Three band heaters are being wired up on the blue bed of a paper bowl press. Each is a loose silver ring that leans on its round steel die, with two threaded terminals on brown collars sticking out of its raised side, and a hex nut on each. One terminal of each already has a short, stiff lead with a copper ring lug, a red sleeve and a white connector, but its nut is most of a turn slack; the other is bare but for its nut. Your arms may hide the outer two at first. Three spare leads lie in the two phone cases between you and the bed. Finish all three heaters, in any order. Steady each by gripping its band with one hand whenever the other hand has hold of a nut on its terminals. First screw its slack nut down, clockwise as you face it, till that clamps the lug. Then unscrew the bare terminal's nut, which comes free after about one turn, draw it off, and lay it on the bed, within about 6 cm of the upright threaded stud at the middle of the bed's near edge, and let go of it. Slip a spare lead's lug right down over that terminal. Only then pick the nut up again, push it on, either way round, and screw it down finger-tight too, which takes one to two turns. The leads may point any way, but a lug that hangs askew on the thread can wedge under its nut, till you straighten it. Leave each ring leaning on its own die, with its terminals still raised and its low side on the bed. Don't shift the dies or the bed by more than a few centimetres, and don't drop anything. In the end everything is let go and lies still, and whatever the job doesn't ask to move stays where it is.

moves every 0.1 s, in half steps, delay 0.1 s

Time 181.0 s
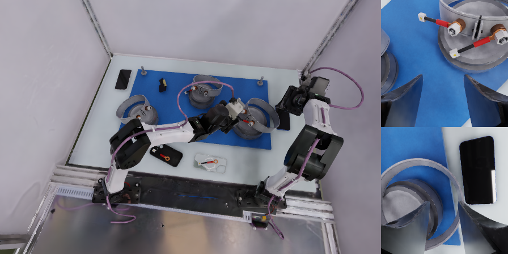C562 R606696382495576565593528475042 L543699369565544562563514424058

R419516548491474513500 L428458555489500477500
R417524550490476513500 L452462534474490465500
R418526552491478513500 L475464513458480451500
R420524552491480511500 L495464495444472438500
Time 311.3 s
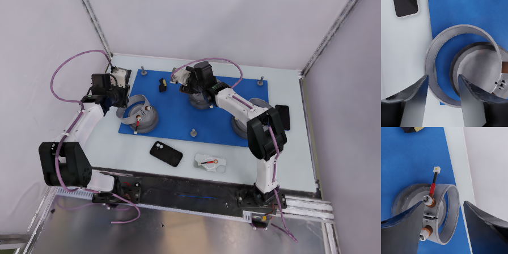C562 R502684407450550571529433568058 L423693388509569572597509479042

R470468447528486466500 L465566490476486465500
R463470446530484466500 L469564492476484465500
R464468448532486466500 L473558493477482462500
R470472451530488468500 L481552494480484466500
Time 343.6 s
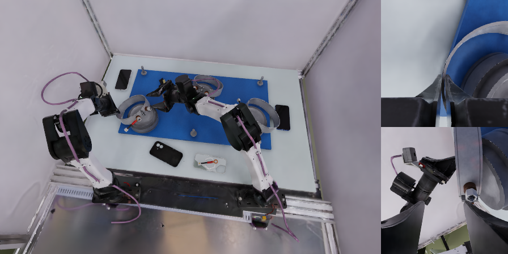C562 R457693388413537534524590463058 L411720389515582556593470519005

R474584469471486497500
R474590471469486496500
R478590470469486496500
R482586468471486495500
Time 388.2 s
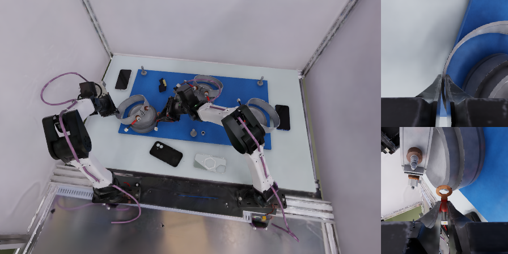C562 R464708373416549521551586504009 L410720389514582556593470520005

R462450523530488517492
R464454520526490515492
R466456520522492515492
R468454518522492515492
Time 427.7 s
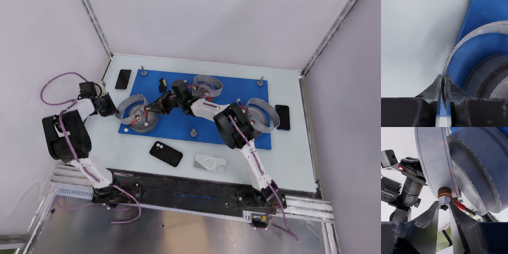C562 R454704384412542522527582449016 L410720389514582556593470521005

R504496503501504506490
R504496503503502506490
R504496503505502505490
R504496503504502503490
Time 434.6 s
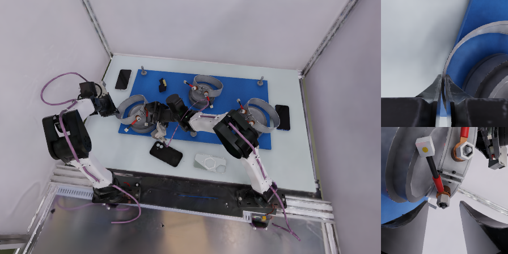C562 R454703382412541523456411488019 L410720389514582556593470520005

R502500504498500500480
R500498502500500502483
R502498502500500502483
R498496498487504506483
R495496495471510510490
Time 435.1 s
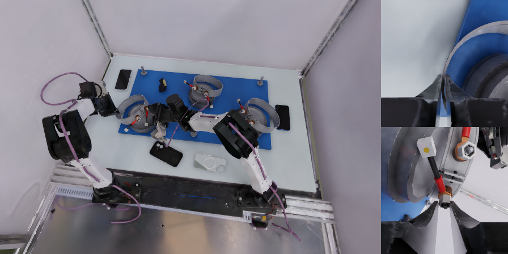C562 R454703382412541523456411489018 L410720389514582556593470520005

R495496495451518514490
R498496496436526518490
R500494500426532519490
R502494500420534520490
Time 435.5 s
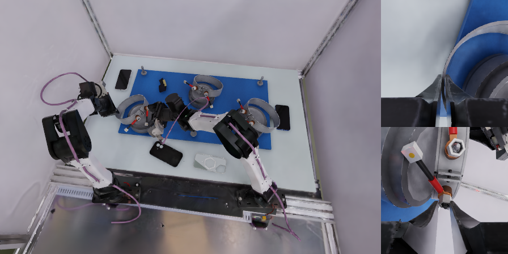C562 R454703382411539523464408516018 L410720389514582556593470521005

R502496498418536518490
R502496498416536518490
R502496498416536520490
R504496498416536520490
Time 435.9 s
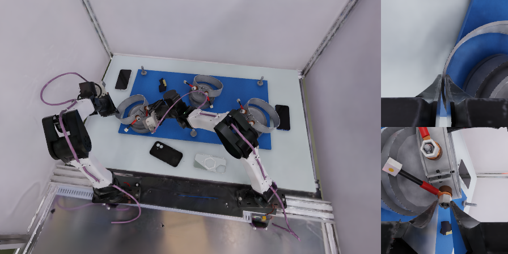C562 R453703382411540523478419555018 L410720389514582556593470520005

R502496496416534520490
R500496496416534522490
R500496496416534522490
R500496496416532522490
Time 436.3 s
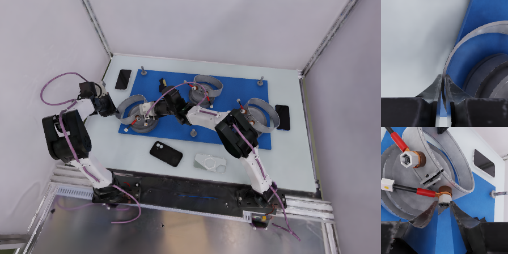C562 R453702382412540524498445583018 L410720389514581556593470520005

R500496496416532522490
R499496494414532524490
R499496494414532524490
R499496494414532524490
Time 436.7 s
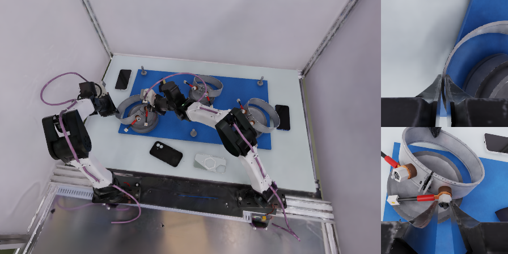C562 R453702383412540524517480596018 L410720389514581556593470520005

R499496494414532524490
R499496494414532522490
R499496494412532523490
R499496494412534523490
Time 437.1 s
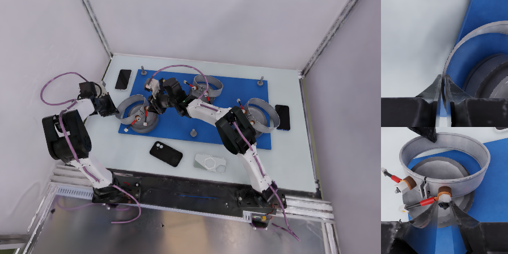C562 R454702384412540524536524590017 L410720389514581556593470520005

R499496492412534525490
R499496492412534525490
R497494494412534525490
R497494494414532524490
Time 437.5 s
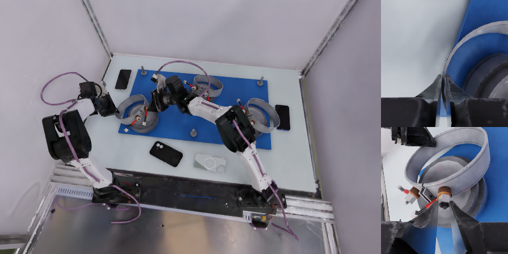C562 R454702384412540524545556570017 L410720389514581556593470520005

R495494495412532525490
R495494495412534525490
R495494495412534525490
R495494495412534525490
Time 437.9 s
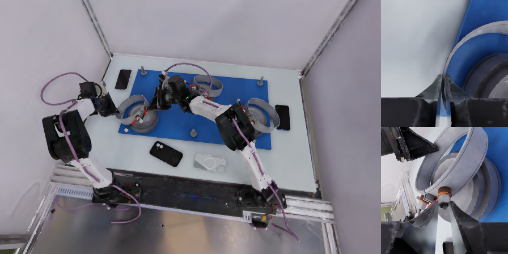C562 R454703384412541524547583530017 L410720389514582556593470520005

R495494495415534526490
R495494493413534527490
R500498496426528523490
R502502500438524520490
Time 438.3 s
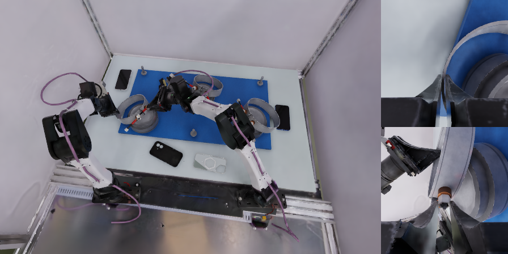C562 R454703385412542524542591496017 L410720389514582556593470521005

R504504502448520518490
R504504500459514515490
R504502500471510512490
R504502498481506508490
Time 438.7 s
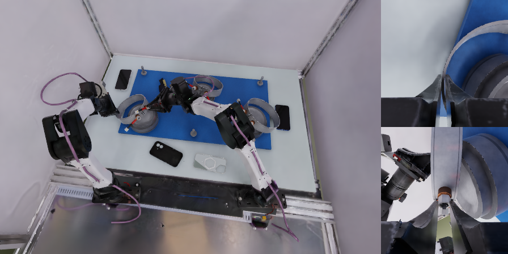C562 R454703385412541524536590477017 L410720389514582556593470521005

R504500498487504506490
R504500498491502505490
R504500498491502505490
R504502498493502505490
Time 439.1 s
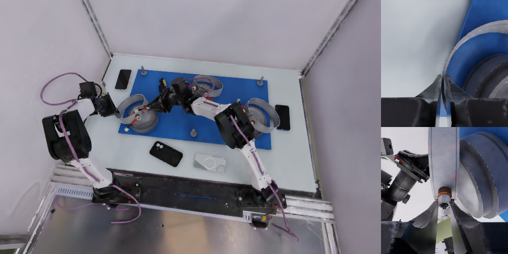C562 R454703385412541524534590473017 L410720389514582556593470521005

R504500498
R504500500
R504498500
R504498502
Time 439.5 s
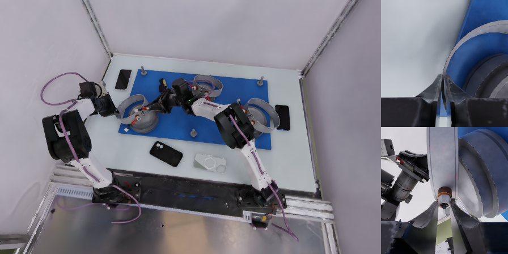C562 R454703385411540523533590470017 L410720389514582556593470520005

R504498502
hold
R504498500
R504498500492502501490
R504498500484506504490
R502500500474510505490
R502500500469512508490
R500500498467514508490
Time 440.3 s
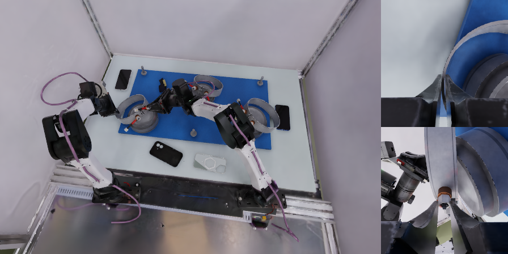C562 R454703385411540523530588463018 L410720389514582556593470520005

R497502494465514508490
R498500496472510505490
R498498498480508504490
R498498498488506501490
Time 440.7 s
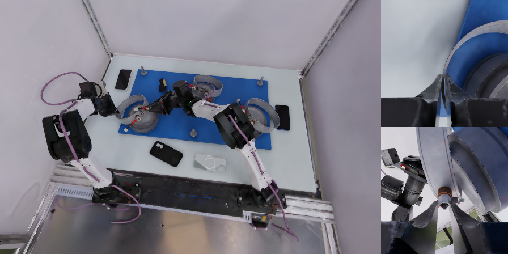C562 R454704384411540522525584452018 L410720389514582556594471519005

R496498500494504501490
hold
hold
hold
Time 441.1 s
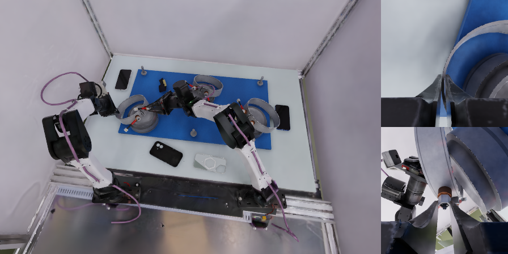C562 R454704384411540522524583449018 L410720389514582556594470519005

hold
R498500500500502498540
R498500500500502498540
R502500504502502498537
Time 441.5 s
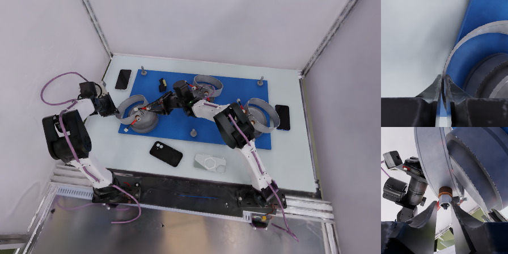C562 R454703384411540522523581446054 L410720389514582556593470520005

R507500505508500497500
R510498503516496496500
R514498500523494493500
R524494499537488490500
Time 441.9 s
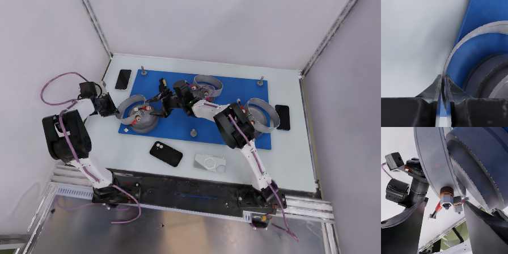C562 R454703384411540522523581446058 L410720389514582556593470520005

R532488496551482486500
R528484499576470481500
R520474498598460476500
R512468497614452472500
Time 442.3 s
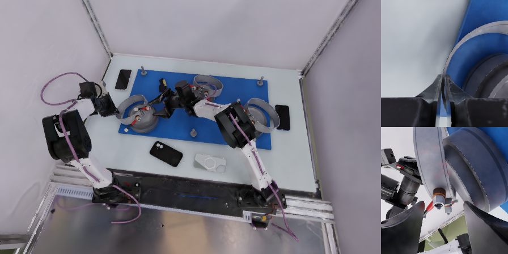C562 R458706384412541522533588466058 L410720389514582556593470520005

R506462497623448471500
R504460500627446471500
R502460498629446470500
R495456495616452474500
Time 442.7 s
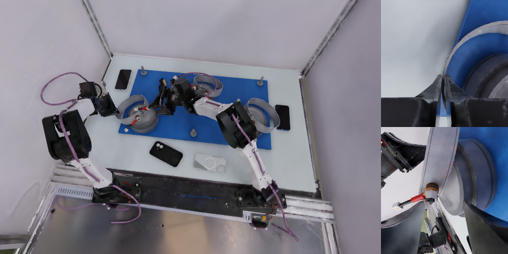C562 R459706385412542522546587518058 L410720389514582556593470520005

R491452493602458478500
R485452494588462481500
R486454498583466484500
R486458504573472485500
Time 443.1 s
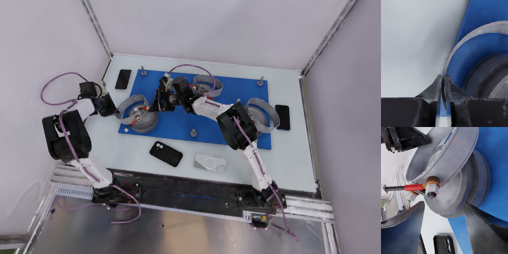C562 R458706383412541521546569555058 L410720389514582556593470520005

R485462506567476488500
R485462508557480489500
R483460508547482492500
R483464508538486495500
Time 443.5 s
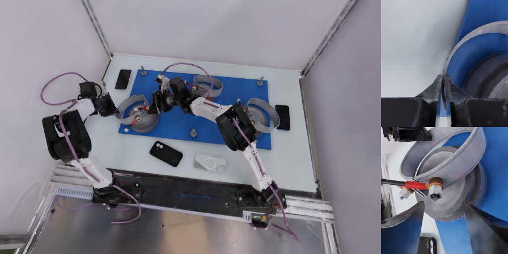C562 R456705383412541522543554572058 L410720389514582556593470520005

R485470508530490496500
R487482506522492495500
R488486503520494496500
R490488501518494496500
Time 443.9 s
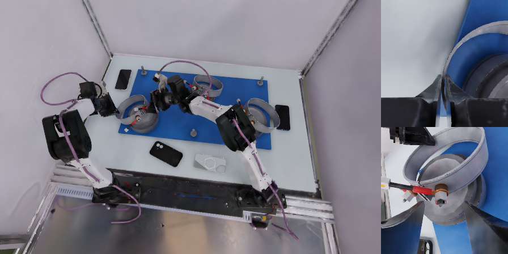C562 R455702384411540523542550576058 L410720389514582556593470520005

R492496501516494496500
R494496501513494494500
R494496501514494496500
R494496501512496497500
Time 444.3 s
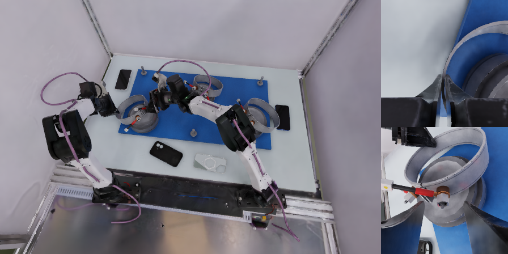C562 R454702385411540523541548578058 L410720389514582556593470520005

R496500500510496497500
R500502502506498497500
hold
R502502502
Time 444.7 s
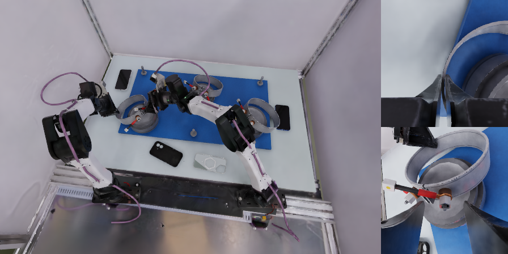C562 R454701384411540523540543581058 L410720389514582556593470520005

hold
hold
hold
R502504500502500500460
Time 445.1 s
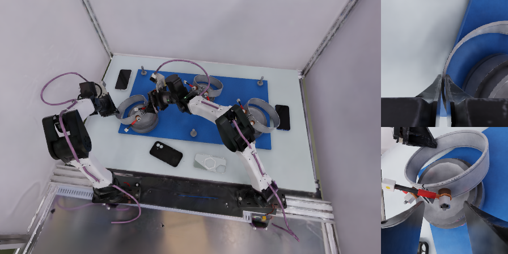C562 R454701384411540523540543581052 L410720389514582556593470520005

R502506498506498497460
R500504498506498497460
R502504498504498500481
R502504500502498500485
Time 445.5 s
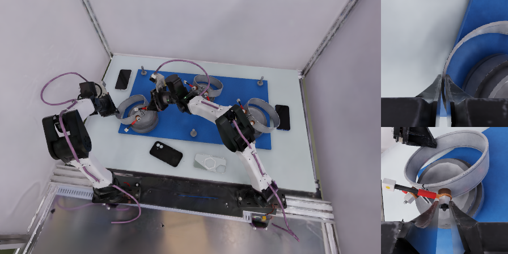C562 R454701384411540523540542581015 L410720389514582556593470520005

R502504500502498500486
R504504502488506503486
R506504503475512507490
R506504503459518511490
R502504500445522515490
R504504502436526518490
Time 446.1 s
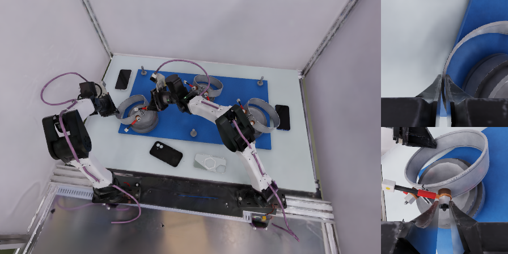C562 R454701384411540524542547577015 L410720389514582556593470520005

R504504502428530519490
R504504502424530521490
R504504502424530521490
R504504502438524518490
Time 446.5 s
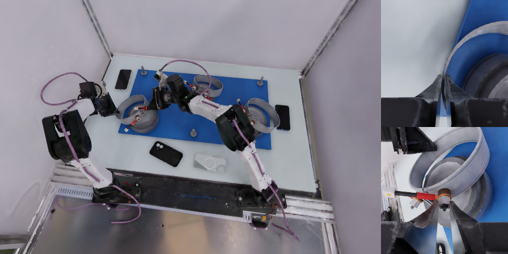C562 R454702385412540525547567557017 L410720389514582556593470520005

R502502500451516514490
R502502500465512510490
R502502500471508510490
R502502500475506509490
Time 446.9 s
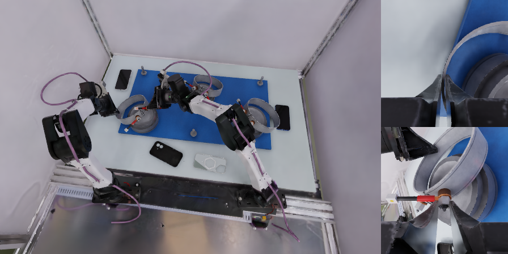C562 R454702385412541525548572550017 L410720389514582556593470520005

R502502500477506509490
R502502498479504507490
R502502498483504506490
R502500498486502504490
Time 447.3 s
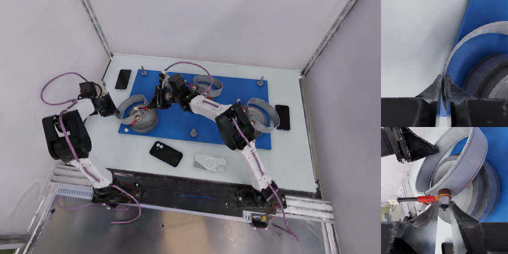C562 R454702385411540524546577544018 L410720389514582556593470520005

R502500498490502501490
hold
hold
hold
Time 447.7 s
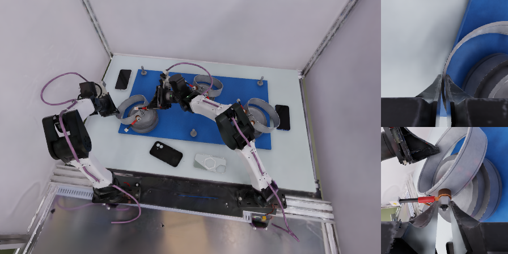C562 R454702385411540523546579540018 L410720389514582556593470520005

hold
R500500498502498500519
R500500498502498500519
R500500498502498500518
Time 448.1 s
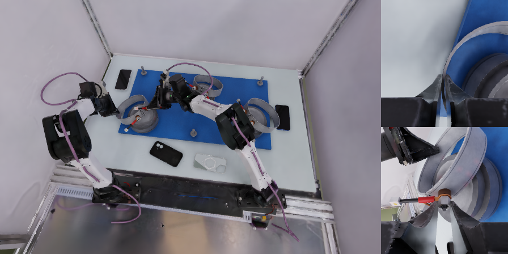C562 R454702385411540522546581537035 L410720389514582556593470520005

R500500502508498499500
R498498504510498499500
R499498506512500499500
R499498506510500499500
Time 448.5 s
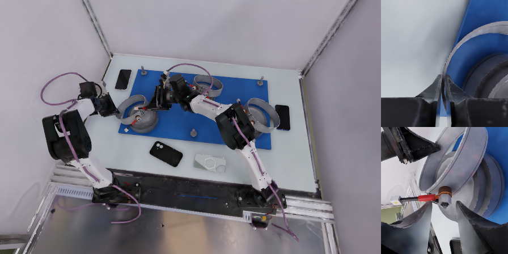C562 R455702384411540522546581538036 L410720389514582556593470520005

R498498504510500499500
R498498504508500499500
R498498504506502499500
R498498504
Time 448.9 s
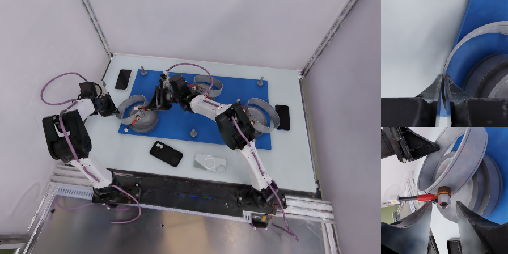C562 R455703385411540522546579540036 L410720389514582556593470520005

R498496504
R498496502
R498496500
R498496498
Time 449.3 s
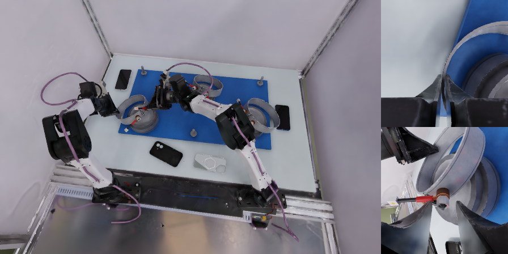C562 R455702385412540523547579540036 L410720389514582556593470520005

R498498496
R500498496
hold
R511494495 L500498500502500500532
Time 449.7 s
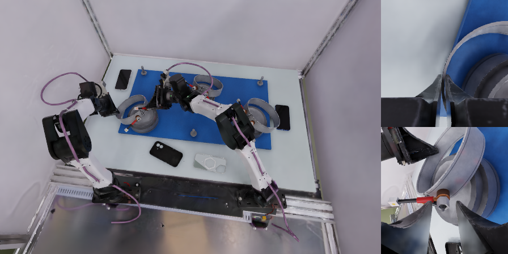C562 R455702386411540524546579541036 L410720389514582556593470520005

R521490491 L500498500502500500532
R535484488 L496488498500500500527
R544470485 L494476499
R553444488 L489456495
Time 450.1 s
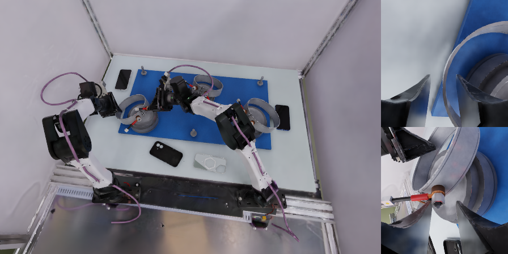C562 R457705383412542523548579539036 L410720388514582556593470520036

R557432491 L483436496
R549432492505496505500 L479422496
R537444488502494504500 L479422496
R526462483500494502500 L485436492
